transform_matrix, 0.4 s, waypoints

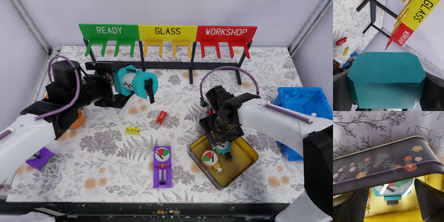R 286 -190 21, 16 -1 -99, 39 -92 7, 67. L 402 128 224, 76 -47 -45, 56 13 82, 82. Camera 14 7 708, 50 0 -87, 1 -100 1
right matrix: 0.908 0.388 0.157 0.286 0.394 -0.919 -0.007 -0.190 0.142 0.069 -0.988 0.021; gripper: 0.067
left matrix: 0.330 0.560 0.760 0.402 0.873 0.126 -0.472 0.128 -0.360 0.819 -0.447 0.224; gripper: 0.082

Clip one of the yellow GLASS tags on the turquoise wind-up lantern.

right matrix: 0.895 0.419 0.152 0.300 0.422 -0.906 0.013 -0.203 0.143 0.052 -0.988 0.094; gripper: 0.068
left matrix: 0.330 0.560 0.760 0.402 0.873 0.126 -0.472 0.128 -0.360 0.819 -0.448 0.224; gripper: 0.041
